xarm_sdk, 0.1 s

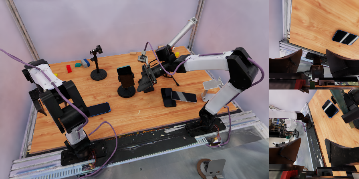R 180 0 185, -5 93 -36, 67 -24 -71, 84. L 186 404 146, 23 12 -96, 38 -92 -2, 86. Camera -403 163 779, 69 -16 -70, -23 -97 0
right.set_servo_cartesian([180.0, -0.4, 184.9, -117.3, -37.5, 20.4])
right.set_gripper_position(839)
left.set_servo_cartesian([186.2, 404.3, 145.7, -178.5, -15.3, 22.0])
left.set_gripper_position(849)

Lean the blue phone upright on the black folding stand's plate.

right.set_servo_cartesian([151.8, 6.2, 165.1, -133.1, -40.5, 36.9])
right.set_gripper_position(847)
left.set_servo_cartesian([185.7, 412.7, 165.4, -179.9, -19.7, 5.4])
